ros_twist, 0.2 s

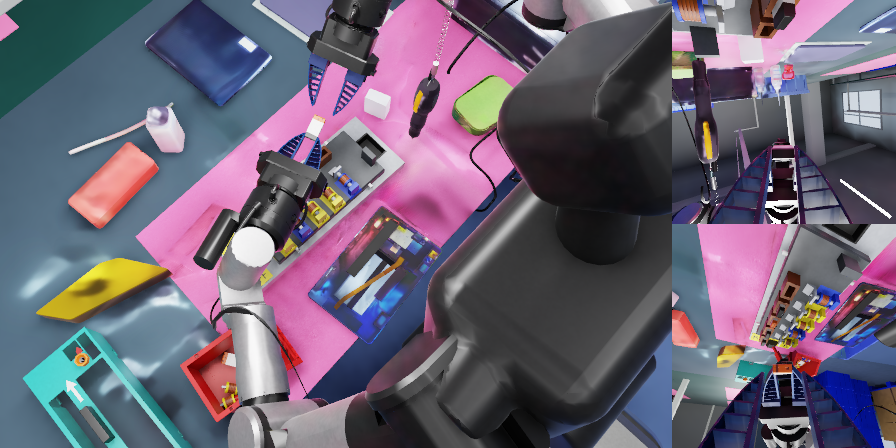R 450 -82 236, -12 58 -81, -95 -31 -9, 37. L 433 -23 205, 38 -88 -29, 92 38 8, 22. Camera 62 298 1150, 23 -24 -94, -73 -69 0

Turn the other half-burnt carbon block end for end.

right_twist: {linear: {x: -0.003, y: 0.016, z: -0.020}, angular: {x: -0.06, y: -0.03, z: 0.02}}
right_gripper: {position: 0.038}
left_twist: {linear: {x: 0.000, y: 0.000, z: 0.000}, angular: {x: 0.00, y: 0.00, z: 0.00}}
left_gripper: {position: 0.000}
